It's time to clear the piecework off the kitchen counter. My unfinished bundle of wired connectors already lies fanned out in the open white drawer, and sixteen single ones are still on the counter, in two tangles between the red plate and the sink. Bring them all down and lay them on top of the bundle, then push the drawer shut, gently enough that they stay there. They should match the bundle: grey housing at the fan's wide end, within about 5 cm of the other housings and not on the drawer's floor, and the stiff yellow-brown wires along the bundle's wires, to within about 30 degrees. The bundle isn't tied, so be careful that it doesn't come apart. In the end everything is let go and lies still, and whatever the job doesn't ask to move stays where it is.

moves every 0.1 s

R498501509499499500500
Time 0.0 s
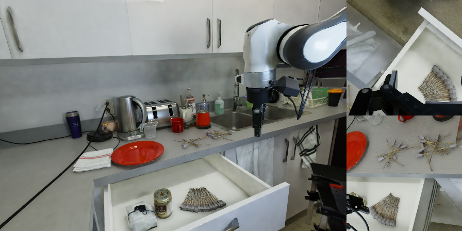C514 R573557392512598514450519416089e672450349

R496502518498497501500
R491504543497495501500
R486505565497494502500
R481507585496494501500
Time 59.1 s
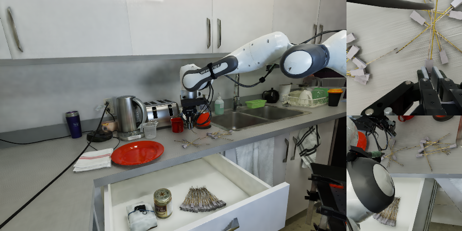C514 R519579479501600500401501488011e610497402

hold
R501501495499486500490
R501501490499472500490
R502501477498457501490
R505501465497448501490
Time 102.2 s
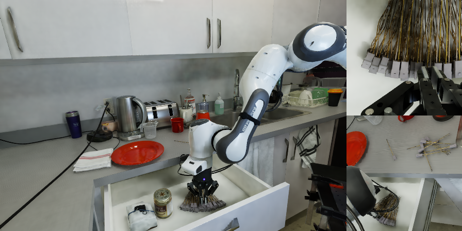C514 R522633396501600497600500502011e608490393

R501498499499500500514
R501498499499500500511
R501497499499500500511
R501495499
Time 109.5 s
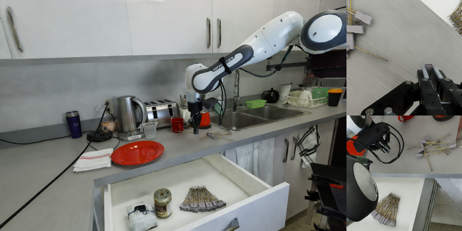C514 R525580461501600501450501413011e619479395

R499498499
hold
hold
R500502501
R500502501
R500502501
R500502501
R500502501
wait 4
R498502490499509500490
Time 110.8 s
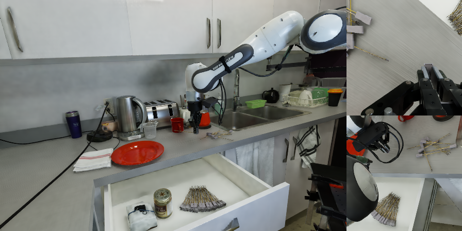C514 R524579460500600500450500414011e619479395

R497501481499518500490
R495500457499528500490
R494499435499534499490
R494497415500538499490
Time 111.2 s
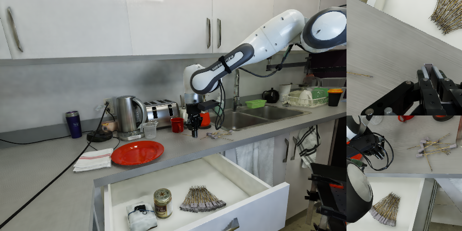C514 R521581448501600496430498429011e619477391

R495494405501541499490
R498492402501542499490
R502492404501543500490
R503498407501543500490
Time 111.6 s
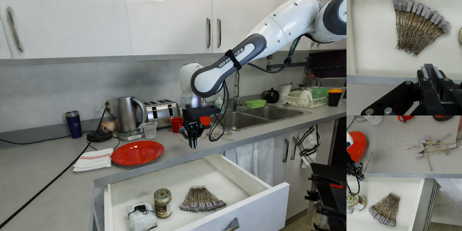C514 R516581418501600494408499462011e619471380

R504505410501543500490
R505528423501540499490
R505548437501537499490
R506571467502526500490
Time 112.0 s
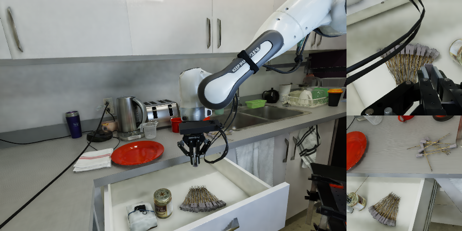C514 R515589392501600493400501497011e618469372

R504587491502516500490
R499590515502509501490
R493587528502506501490
R489573528501504501490
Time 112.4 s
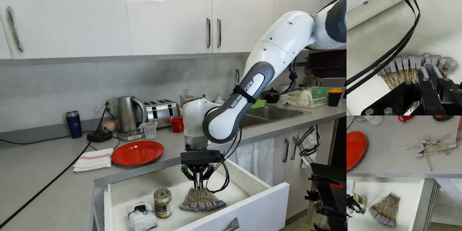C514 R517615393502600494400502507011e609478374

R485560525501503502490
R484542517
R486529511
R488518506
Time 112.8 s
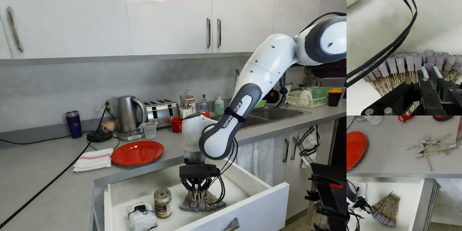C514 R516629397502600493400502509011e603488377

R490512504
R492508504
R493506504
R494504504
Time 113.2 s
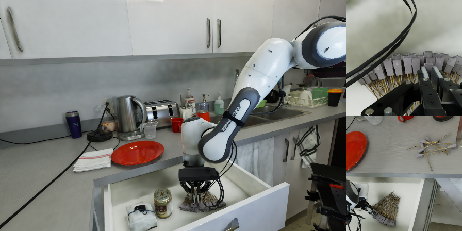C514 R515631397501600493400502509011e601490378

R494503504
R494502503
R494501503
R494501503
R495501503
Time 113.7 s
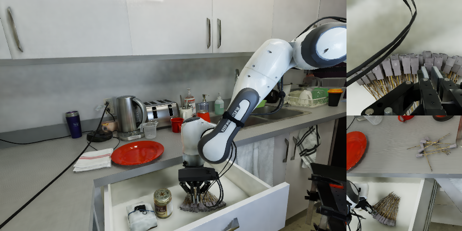C514 R514632397501600494400501509011e601491378

R496502503
R498502503
R499501502
hold
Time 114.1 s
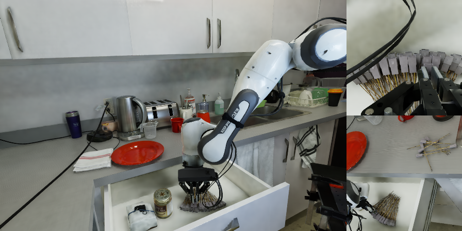C514 R514632398500600494400500509011e601491377

hold
hold
hold
hold
hold
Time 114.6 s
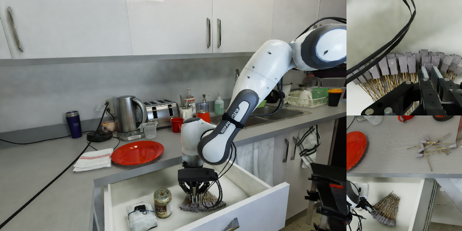C514 R513632398500600495400500508011e601491377

R500499500500500499514
R500499500500500499511
R500497499500500499511
R501496499
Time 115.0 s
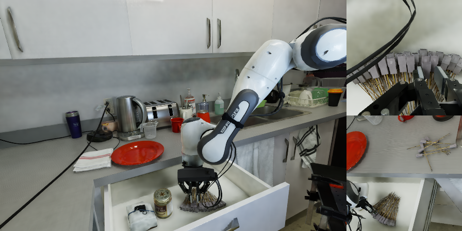C514 R513632398499600495400500508022e601491377

R502487499
R502478499
R504453500500503499500
R506430499500506498500
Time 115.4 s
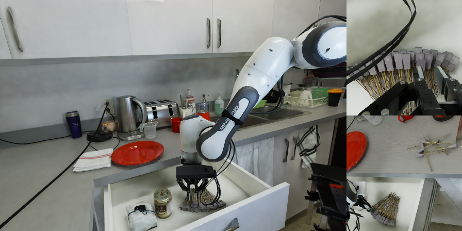C514 R511627399498600495400499509022e602489376

R510409502500511497508
R516396503500515497508
R526396513500518497516
R535401522500520497510
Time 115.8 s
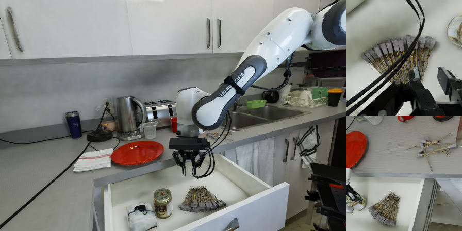C514 R510599403498600496402499521036e611476374

R546417539500522496518
R554431551500523496510
R559451562500524497519
R562465569500524497511
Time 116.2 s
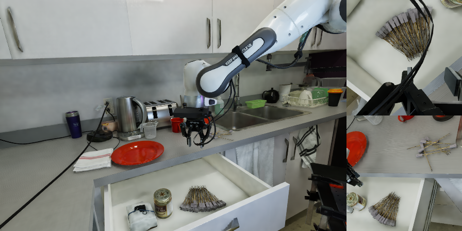C514 R521578420498600498409499541054e622467374

R563479572500524497520
R562487573499524497512
R561491572499524498520
R559492572499524498513
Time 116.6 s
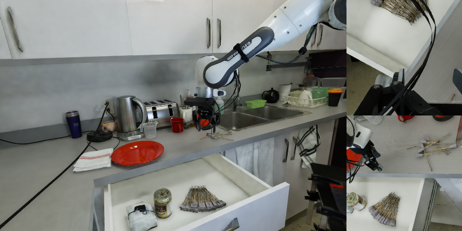C514 R537574446499600500421499561073e627465379

R556491569499523498518
R552490567499522498512
R543490558499521499506
R535492551499520499500
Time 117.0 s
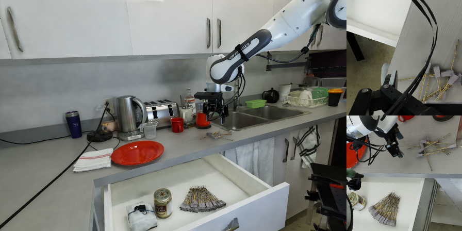C514 R552571468499600501435499576089e631465384

R524496536499517498500
R516500525499513498500
R508502513498509498500
R504502505498506498500
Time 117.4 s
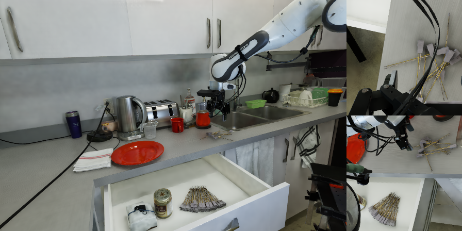C514 R557570476499600501443498582089e631466387

R502502502498504498500
R503501501498504498500
R503501500498503498500
R504501500498503498500
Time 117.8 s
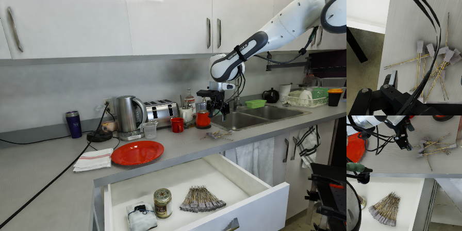C514 R557570476500600501444499583089e630466388

R503501501
R502500501
hold
hold
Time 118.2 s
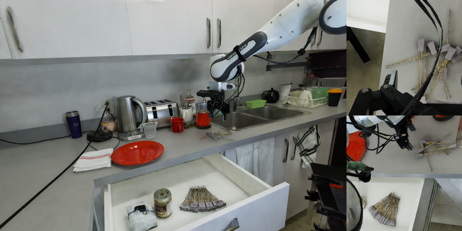C514 R558570476501600500446501584089e630467388

hold
hold
hold
hold
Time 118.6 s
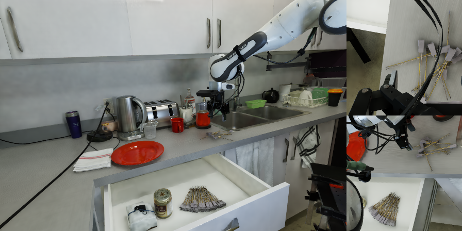C514 R557570476500600499446501584089e630467388

hold
hold
R505507503501500500466
R509514505501500500466
R515531509501500500460
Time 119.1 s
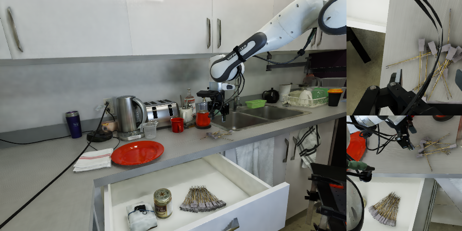C514 R558572477501600499446501584072e630467389

R520546513501499500460
R517553511501498501460
R513554508501498502463
R505542504501498503472
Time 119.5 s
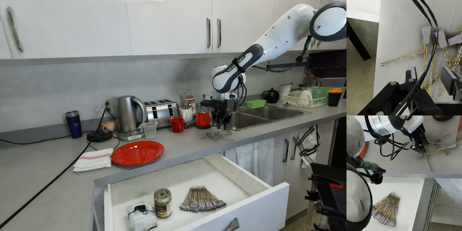C514 R564586480503600499447502585036e627471393

R500529500501498503481
R497515499501498503490
R497506498501498503500
R497501499501498504500
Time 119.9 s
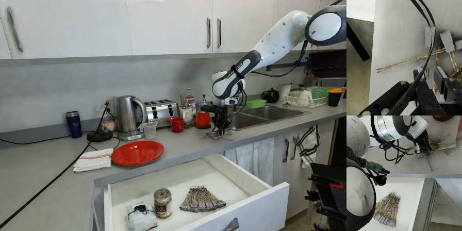C514 R564591480504600499447503585021e626473394

R498500499501498504500
R498500499501498504500
R499500499501498503500
hold
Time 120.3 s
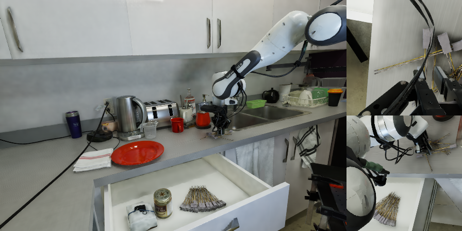C514 R563592481502600500446501584021e626473394

R502500498
R502499497
R502497498
R502496498
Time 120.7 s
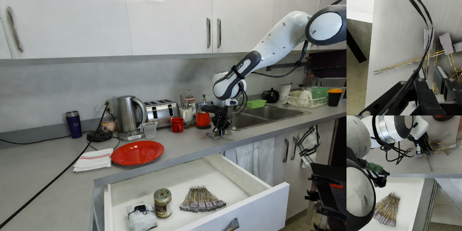C514 R563592480501600500445500583021e626473394

R501496498
R502503499
R502510500
R501512501
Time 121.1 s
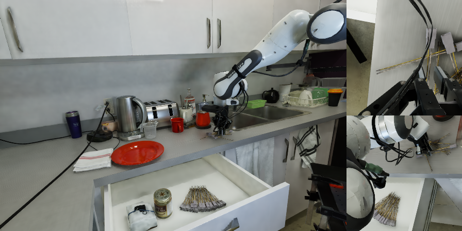C514 R564592480500600500445500584021e627472394

R500513502
R498510503
R497508503
R497507504
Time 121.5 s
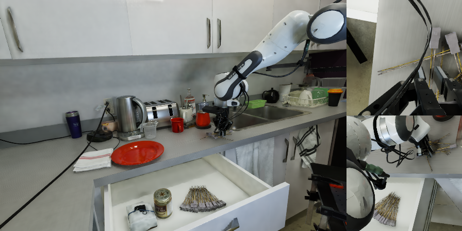C514 R565593479500600500445500584021e627472394

R496507504
R496507503500500500493
R496507503500500500493
R496507503500500500482
R496506503500500499488
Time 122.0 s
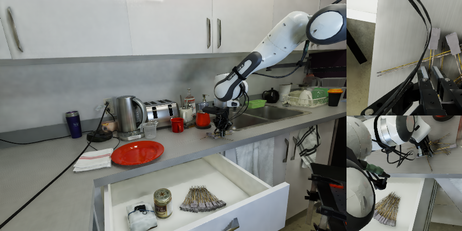C514 R565594479500600500445500584008e626472394

R496503503500500500488
R496501503
R497498502
R498494501
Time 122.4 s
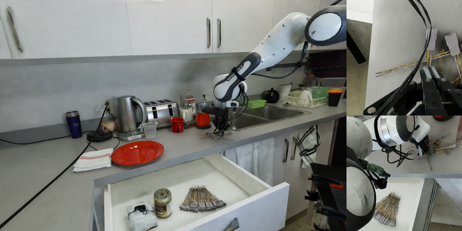C514 R564594480500600500445500584004e626473394

R499484500
R500474499
R501463498
R504455496
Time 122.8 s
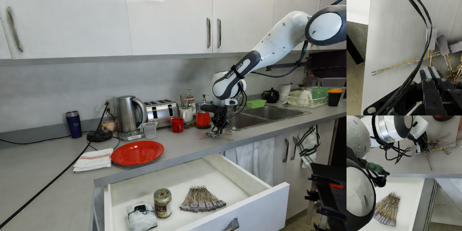C514 R562590482499600501445498583004e626472394

R507456494
R510462494
R511474494499501497496
R512484494499501496496
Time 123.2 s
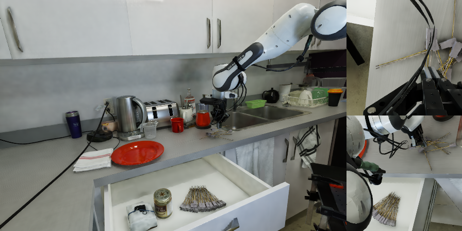C514 R561582481497600500445498583004e628470392

R512490495500501496496
R511491495500501496496
R511491496500501496496
R511491496500501496496
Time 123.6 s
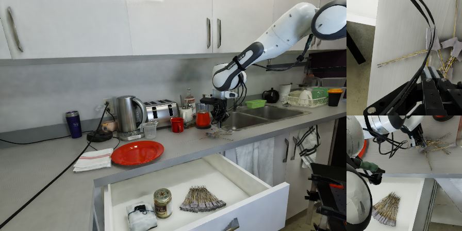C514 R562581481498600500445499583004e629470392

R510492496500501497496
R506493497
R504495497
R503499497
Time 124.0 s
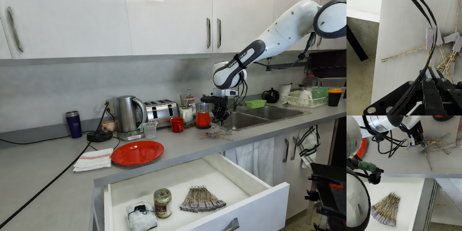C514 R563579481501600500445500584004e629469391

R502501497
R501503498
R501502499
hold
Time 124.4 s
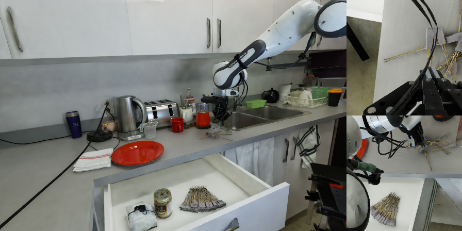C514 R564580480501600499445501584004e630468391

hold
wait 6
R494501492501493501496
R489501484500486501496
R477500461500478500496
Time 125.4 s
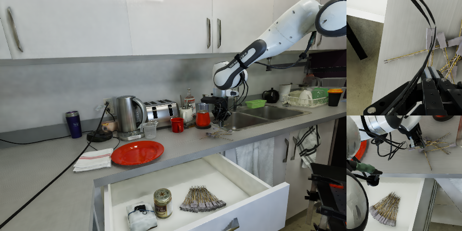C514 R562580478501600500440500580004e630468390

R467500443500473500496
R458499426500469500496
R454498417500467501496
R454498414500466501496
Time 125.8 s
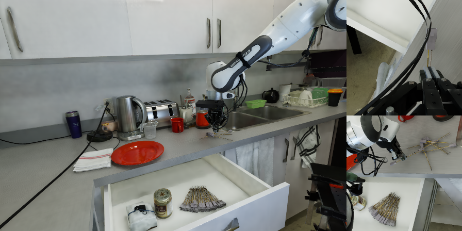C514 R549580457501600500419501559004e630465383

R456498416500466501496
R458499418500466500496
R458499419500466500496
R457505421501468500496
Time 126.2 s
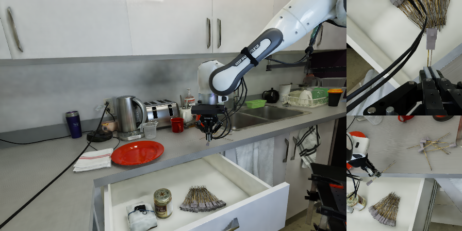C514 R535580430501600501404500529004e629463376

R456511422501470500496
R462534434500475500496
R467556447500479500496
R477582473500486500496
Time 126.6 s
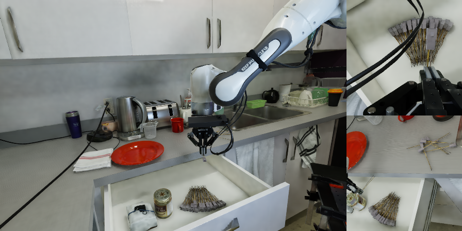C514 R524587407500600502400500505004e624465372

R485599494500492499496
R489602510499496499496
R489598517
R487582518
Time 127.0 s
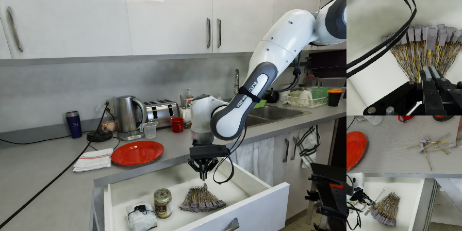C514 R524614406501600502400501501004e612476376

R484569518
R483551514
R484538511
R486527508
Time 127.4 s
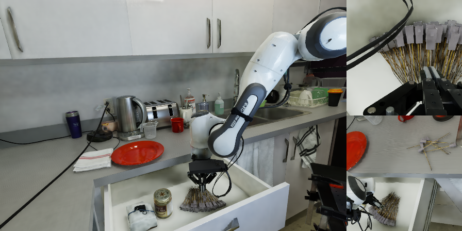C514 R523629408501600501400501501004e605485379

R488520507
R490516507
R491514506
R491512506
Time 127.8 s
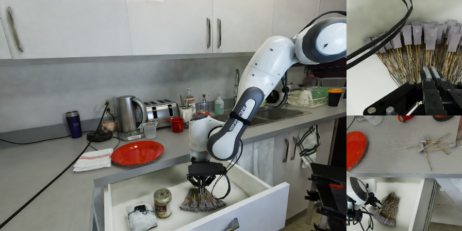C514 R522631409501600501400501501004e604487379

R492511506
R492510506
R492509506
R492509506
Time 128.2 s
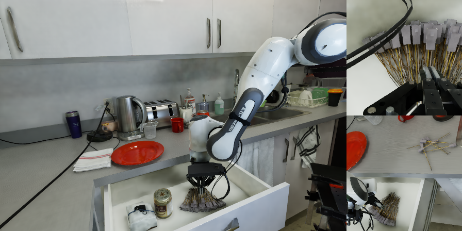C514 R521632409500600502400500501004e604488380

R493509505
R496507503
R498504501
hold
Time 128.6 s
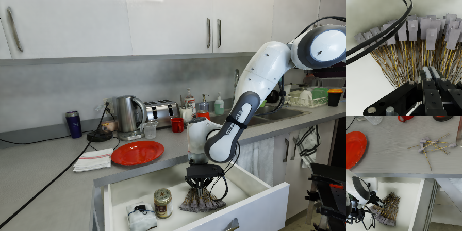C514 R520634411500600502400500500004e602491380

R500498498
R500497497
R501497497
R502498497
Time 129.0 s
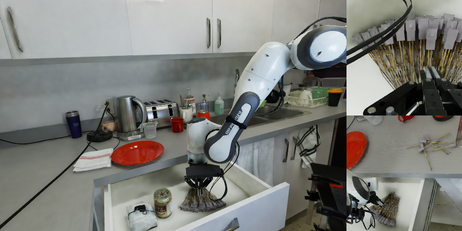C514 R519634411500600502400500500004e602491381

R502498498
R503498499
R503498499
R503498499
R503498499
R502498499
R502498499
R501497499
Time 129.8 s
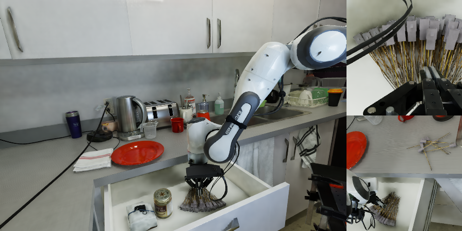C514 R520634410500600501400500500004e602491381

R501497499500500500515
R501498499500500500515
R502497499500500500514
R502497499500500500506
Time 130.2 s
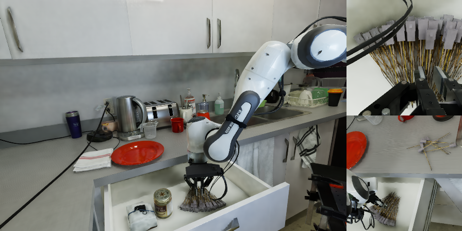C514 R520633410500600501400500500019e603490380

R502488499
R502479499
R502456499500504500500
R503436499500508500500
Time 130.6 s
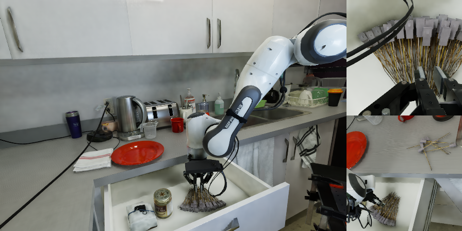C514 R519627411500600501400500501019e605486380

R505417501500515500508
R508405504501521500508
R514404515501525500517
R519407524501528500511
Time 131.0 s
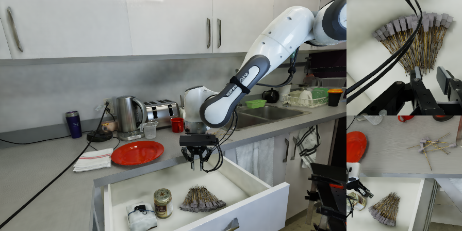C514 R519599413500600500402500520033e615473376

R526421541501530500519
R530433554501531500511
R534452568501533500520
R535466578501533500512
